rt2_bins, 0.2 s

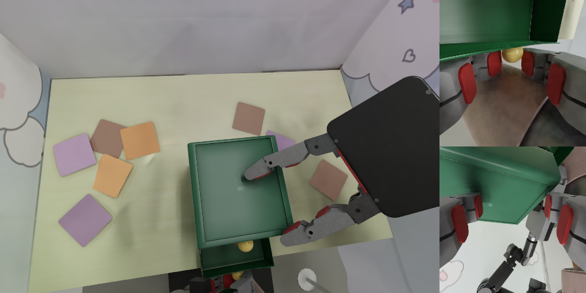R 274 -35 246, -26 61 -75, -94 -34 5, 106. L 98 -5 33, 0 -70 -71, 0 -71 70, 25. Camera 285 102 629, 26 -14 -95, -11 -99 12

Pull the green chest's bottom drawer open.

0 128 128 128 128 128 128 1 128 128 128 128 128 128 150
